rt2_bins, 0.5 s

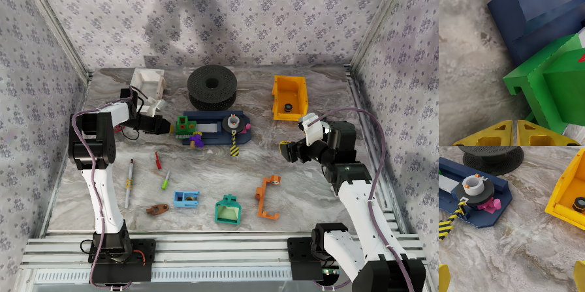R 294 -229 189, 74 42 -53, 49 -87 -1, 80. L 436 189 27, 15 -75 -65, -40 -64 65, 0. Camera -161 -6 947, 49 1 -87, -1 -100 -1

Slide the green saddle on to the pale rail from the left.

0 128 128 128 128 128 128 35 128 120 128 129 130 128 255
